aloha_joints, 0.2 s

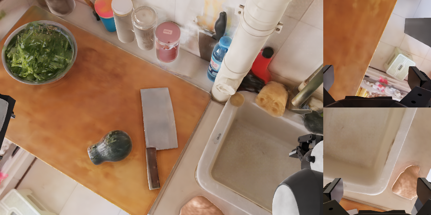R joints -1 -40 -1 -153 0 113 45, 335 -314 319, 1 1 -100, -100 4 -1, 85. L joints 0 -42 1 -153 1 113 45, 334 310 328, 3 1 -100, -100 0 -3, 85. Camera 223 -50 940, 34 5 -94, 14 -99 0
[0.004, -0.727, 0.012, -2.669, 0.011, 1.971, 0.787, 1.00, -0.015, -0.698, -0.017, -2.668, 0.003, 1.978, 0.794, 1.00]

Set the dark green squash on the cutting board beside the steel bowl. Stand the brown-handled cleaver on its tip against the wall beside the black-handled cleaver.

[-0.001, -0.720, 0.003, -2.690, -0.009, 2.002, 0.759, 1.00, -0.010, -0.706, 0.002, -2.694, 0.029, 2.008, 0.843, 1.00]
